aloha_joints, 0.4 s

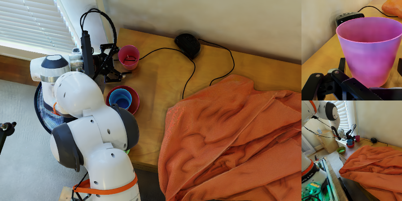R joints 27 64 21 -82 -86 81 -27, 602 216 26, 45 -86 -23, -89 -44 -10, 80. Camera 196 6 1338, 22 7 -97, 30 -95 0
[0.474, 1.114, 0.366, -1.436, -1.502, 1.410, -0.469, 0.90]

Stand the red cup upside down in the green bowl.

[0.466, 1.114, 0.362, -1.440, -1.511, 1.442, -0.445, 0.91]
